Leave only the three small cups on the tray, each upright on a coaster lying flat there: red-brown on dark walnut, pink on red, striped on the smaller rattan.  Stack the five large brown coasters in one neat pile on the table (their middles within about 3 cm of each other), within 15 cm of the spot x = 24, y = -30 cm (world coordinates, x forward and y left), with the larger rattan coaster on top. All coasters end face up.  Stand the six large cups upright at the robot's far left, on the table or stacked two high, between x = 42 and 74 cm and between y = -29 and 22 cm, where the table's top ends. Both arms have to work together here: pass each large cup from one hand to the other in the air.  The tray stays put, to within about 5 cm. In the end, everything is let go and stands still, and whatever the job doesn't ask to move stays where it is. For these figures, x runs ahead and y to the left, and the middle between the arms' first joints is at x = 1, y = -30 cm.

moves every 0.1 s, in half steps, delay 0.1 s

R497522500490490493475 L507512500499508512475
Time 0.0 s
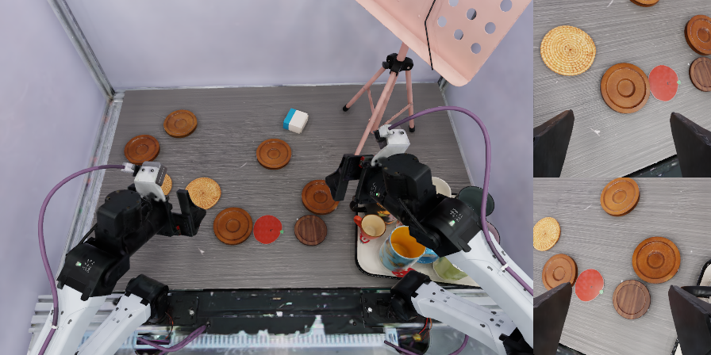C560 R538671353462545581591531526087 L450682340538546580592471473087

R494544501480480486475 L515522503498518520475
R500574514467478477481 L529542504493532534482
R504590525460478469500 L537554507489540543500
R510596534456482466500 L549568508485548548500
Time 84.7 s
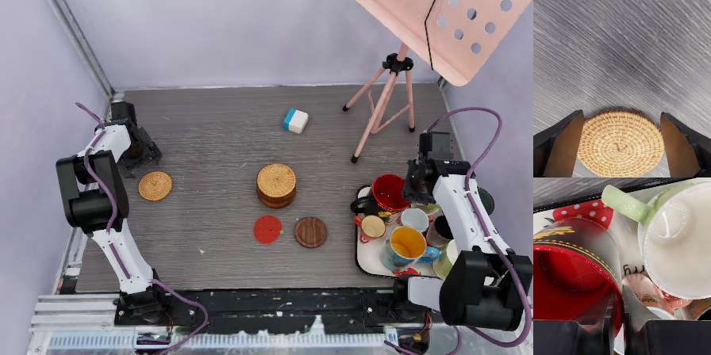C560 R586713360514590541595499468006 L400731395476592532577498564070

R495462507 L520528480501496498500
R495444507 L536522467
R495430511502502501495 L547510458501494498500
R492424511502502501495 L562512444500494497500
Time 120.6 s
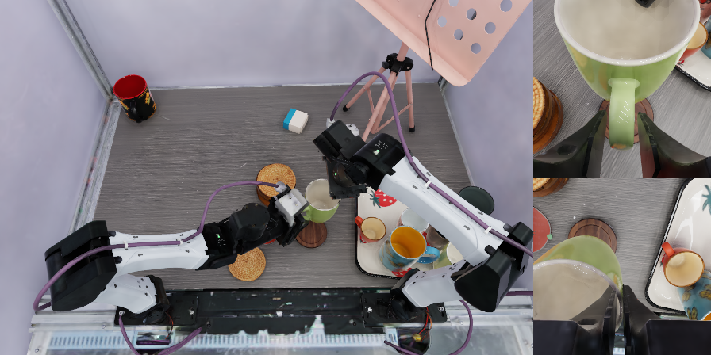C560 R536689351495590543599500511006 L517701343580529553556498417022

L497504500502498501487
L497504500502498501487
L497504500502498501487
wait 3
L497502500
L497502500
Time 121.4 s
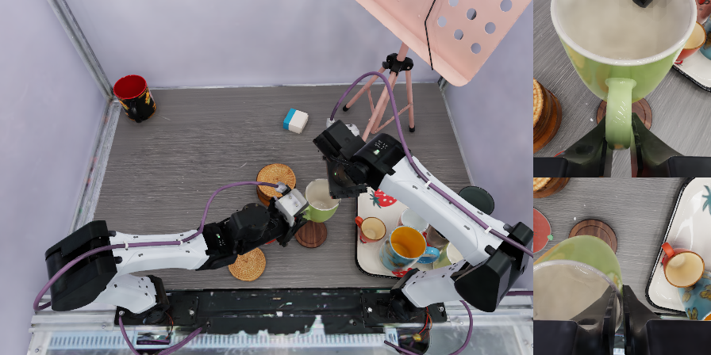C560 R536689351495590543599500511006 L517701342580529553556498417014

L496502502
L497502500
L496502502
L497502500
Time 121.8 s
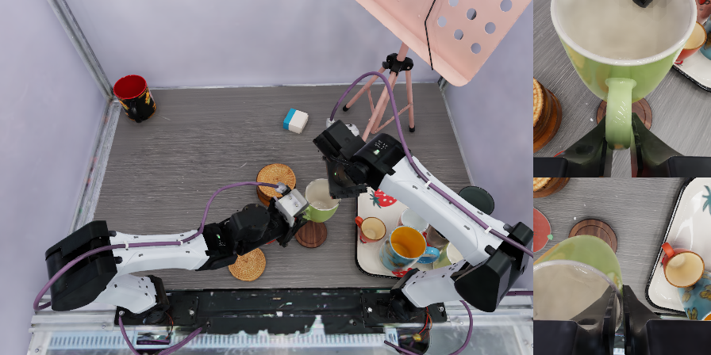C560 R536689351495590543599500511006 L517701342580529553556498417014

L496502502
hold
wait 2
R500500500500500500528
R500500500500500500528
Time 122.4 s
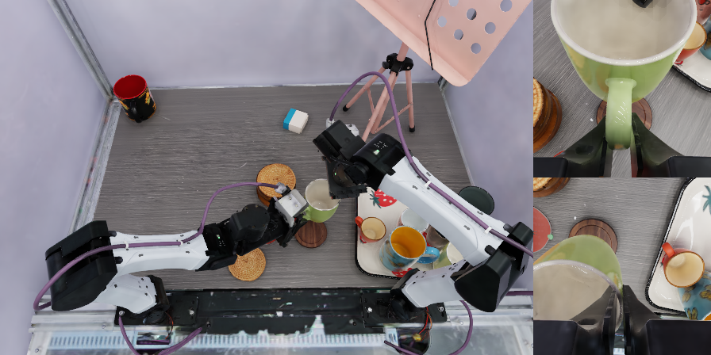C560 R536689351495590543599500511007 L517702342580529553556498417014

R500500500500500500525
L510482500501502496490
L519468501503504490490
L519468501504504488490
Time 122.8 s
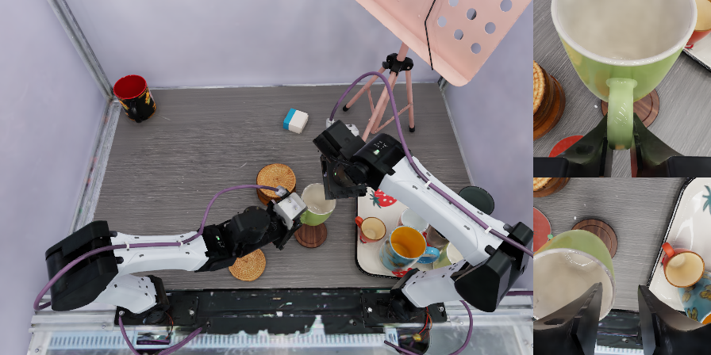C560 R536689351495590543599500511033 L514706342577534554557501418014

L518468503504504488490
L519468501503504490490
L517470500503504490490
R500482500 L514474500501502491490
R500466500 L512480501502502494490
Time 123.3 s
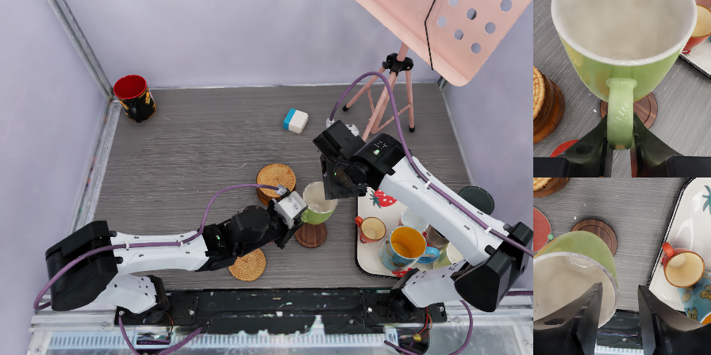C560 R536689351495590543599500511033 L515704342578532554557500418014

R503446500500504500500 L504490501
R506440499499506502500 L502496501
R550448474492522497500 L497502500
R594458451486536492500 L497506500
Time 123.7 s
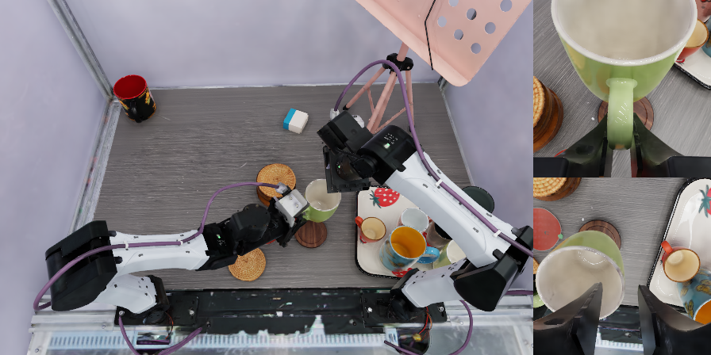C560 R536680351493589545599503510033 L517702342579530553556499417014

R633462440489550495500 L492504521498496503490
R654452436497558500500 L486502544497492505490
R649460442505556503500 L478492585497482505490
R638478448506550502500 L470490614497476508490
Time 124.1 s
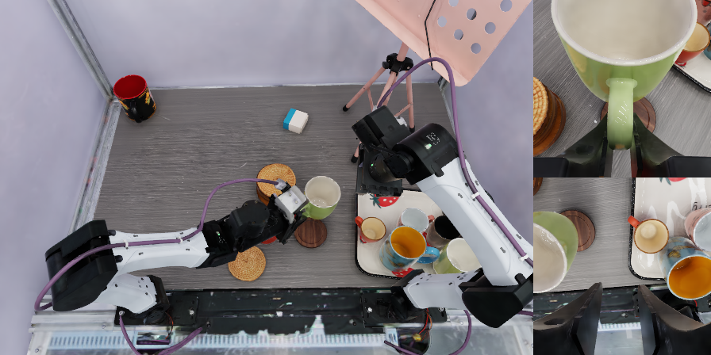C560 R554673344503590544599504486033 L516700346579529554557498418014

R612500460500540500500 L458492635497470508490
R595518467494530498500 L449496643496468509490
R576526476490522500500 L438500642496468509490
R564530482489516502500 L432500640494470508490
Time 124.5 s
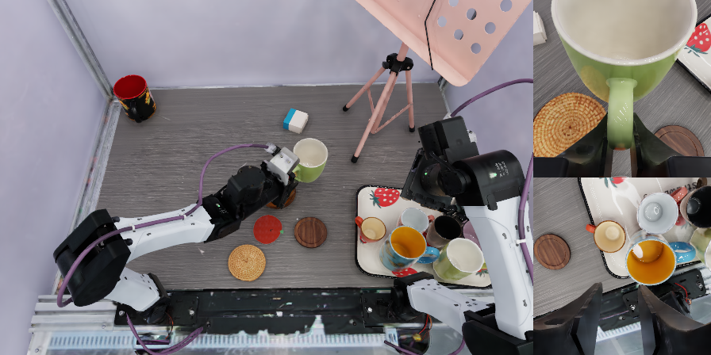C560 R574669338514587548591507460033 L511695369568527568571498430014

R555534485489512505500 L419506634495472507490
R551538490491510506500 L411510631495472507490
R552546496493508507500 L402518627495472507490
R555550502494508505500 L400522623493472507490
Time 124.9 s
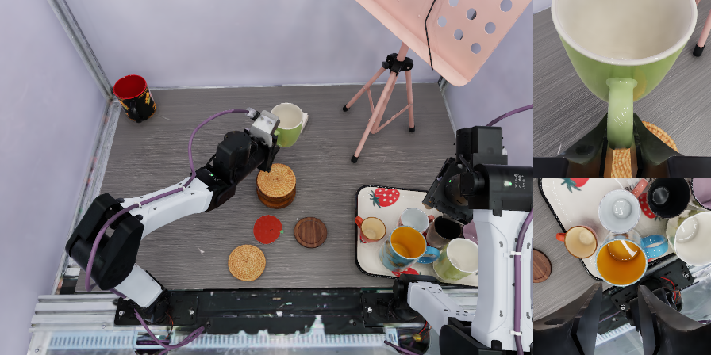C560 R585673333521589541584505445033 L498692392554526580583498444014

R561564504493510507500 L397522620493472507490
R565574505490512507500 L397520620491470506490
R566588500486516510500 L395520619494472505490
R564596499483516510500 L395522617493472503490
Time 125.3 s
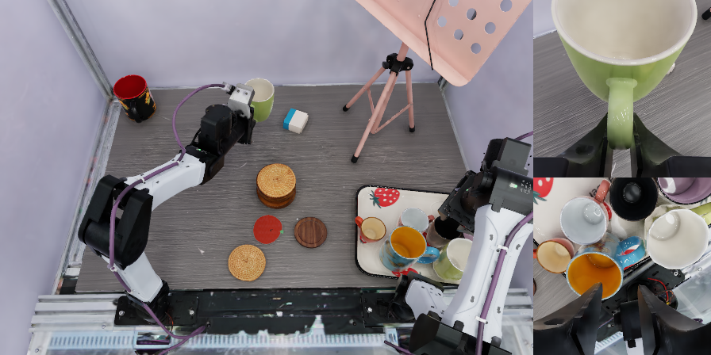C560 R595682329525592531575503433033 L482692414539527588592498460014

R548588498483514513500 L387528611495472504490
R535578496482512514500 L381530604496472502490
R517552500489506512500 L374538594496474502490
R503532502495502511500 L370542586497476500490
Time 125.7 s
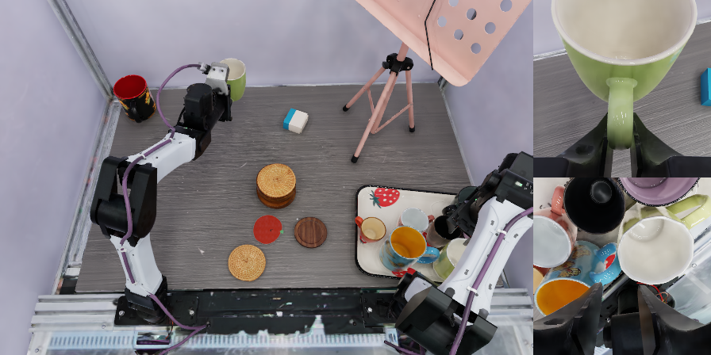C560 R603694326523596518566499425033 L463694433524527593597498475014

R498516503500498507500 L365550576497476500490
R497512505501498506500 L364552570499476502490
R497512505501498506500 L377550559499480502490
R497512505501498506500 L391546553499482502490
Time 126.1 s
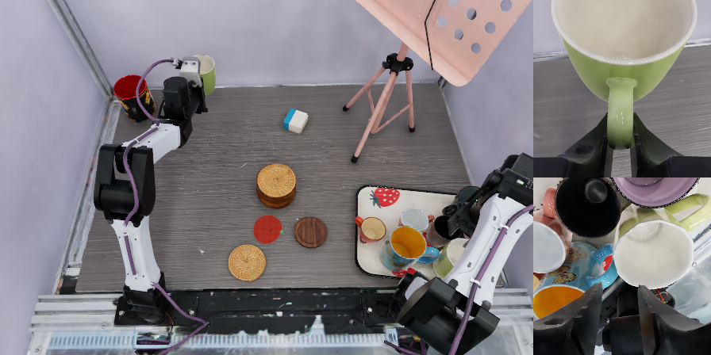C560 R603696326522596516565498424033 L441703445510529595600498490014

R497512505501498506500 L420534539499488502490
R497512505501498506500 L442524530500490500490
R497512505501498506500 L471512516
R498508503 L489502509
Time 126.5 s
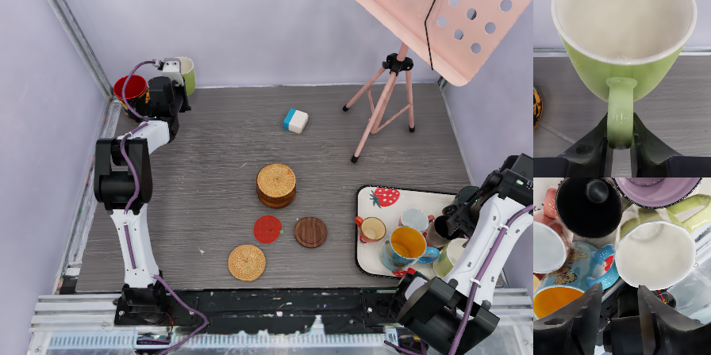C560 R603696326521596517566499425033 L427710451501531595600499500014

R498506503 L499498504
L502496504
hold
hold
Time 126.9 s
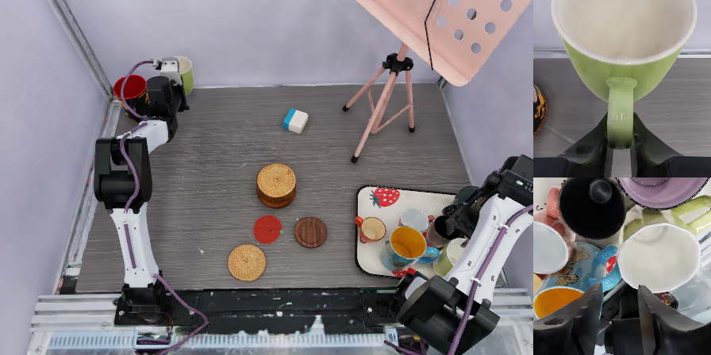C560 R603697327519597517566500425033 L426709452500530595600499500014

hold
hold
hold
hold
hold
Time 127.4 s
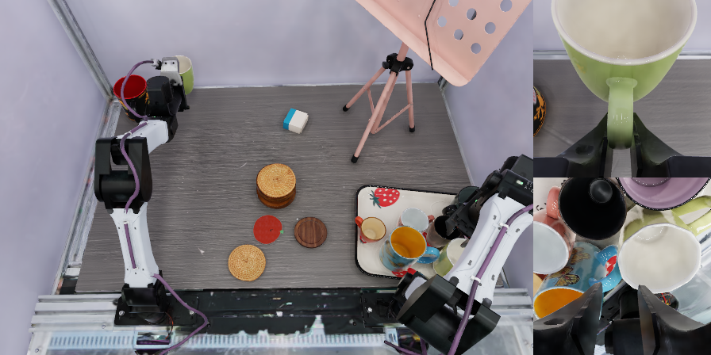C560 R603697327519597517566500425033 L426710452501530595600498500014

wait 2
R509516509502500497500 L500504507509500501490
R516532519507500493500 L500508514519500501490
R516544516507500493500 L499542512517500500490
R512544514507500493500 L499576502509500501490
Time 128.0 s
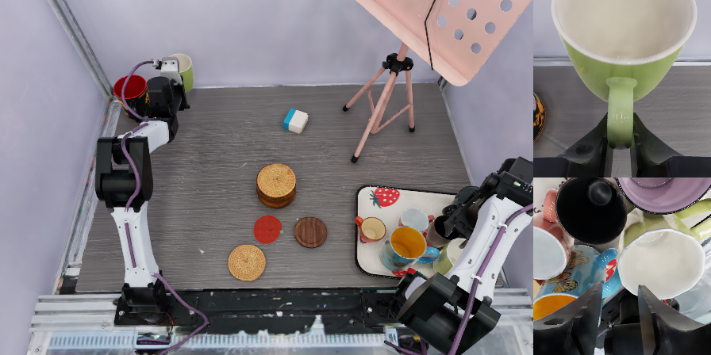C560 R603702327518597517566500425033 L426709455501523597600498500014

R511536513507500493500 L499598487497500500490
R509534511507500493500 L499608477489500502490
R503534502502500497500 L500592476486500502490
R497536493500500500500 L499572477487500501490
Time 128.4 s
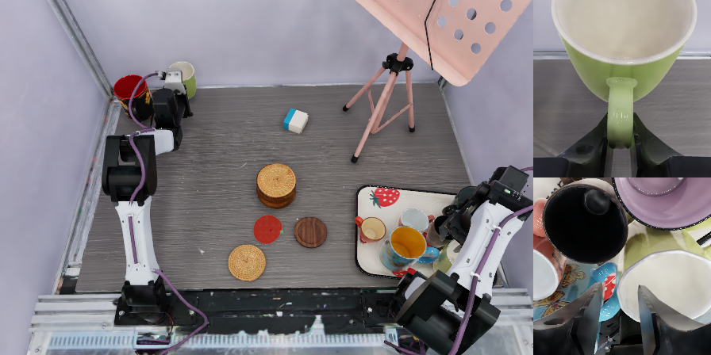C560 R603709327519597517566500425033 L426720455501523597600498500014

R496522495 L500548480490500500490
R500508500 L498534482493500500490
R504496505 L498530482494500501490
R505494506 L498530482493500500490
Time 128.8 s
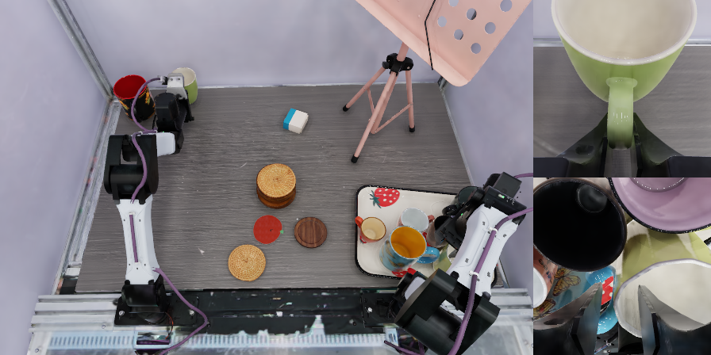C560 R602713326517597515566500425033 L426724455501525597600498500014

R504494505 L500532480492500501490
R502494504 L500534480492500501490
R503494502 L498530482492500501490
R503496502 L499520487
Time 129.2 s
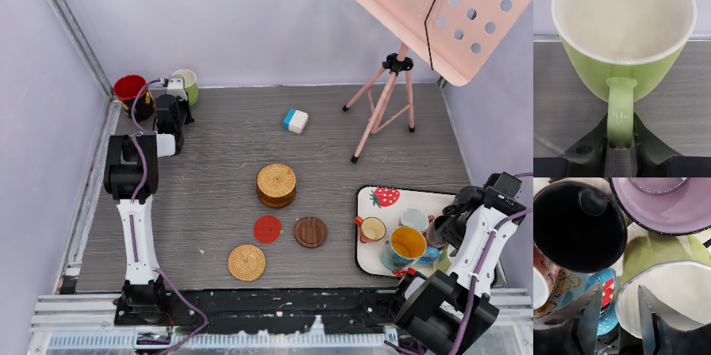C560 R602712327518597517566500425033 L426727453501527596600498500014

L499506494
hold
hold
hold
R500498500500500500466 L500498500500500500530
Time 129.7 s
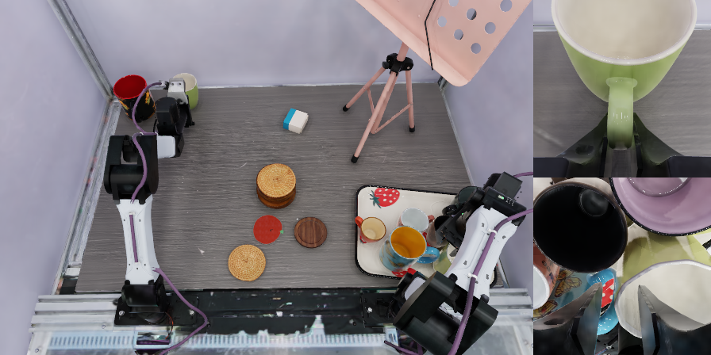C560 R603712327519597517566500425033 L426728452501528596600499499014

R500498500500500500466 L500498500500500500529
R500498500500500500478 L499498502500500500527
R502498501498502499494 L500506497497500500500
R503498500498500499494 L500488483500500500500
